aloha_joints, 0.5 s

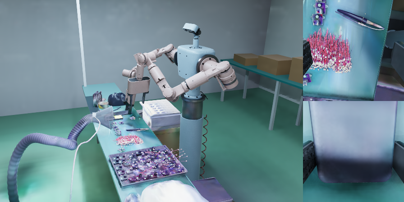R joints -41 40 25 -103 56 81 47, 402 -405 14, 18 0 -98, 2 -100 0, 76. L joints -147 -109 139 -83 -44 114 10, 449 31 254, 3 -24 -97, -99 -11 0, 82. Camera 938 1679 891, -32 -88 -34, -94 34 0
[-2.570, -1.909, 2.430, -1.446, -0.769, 1.994, 0.175, 1.00, -0.714, 0.699, 0.442, -1.800, 0.984, 1.422, 0.824, 0.93]

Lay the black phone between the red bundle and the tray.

[-2.570, -1.909, 2.430, -1.446, -0.769, 1.994, 0.175, 1.00, -0.621, 0.685, 0.391, -1.836, 1.043, 1.449, 0.855, 0.42]
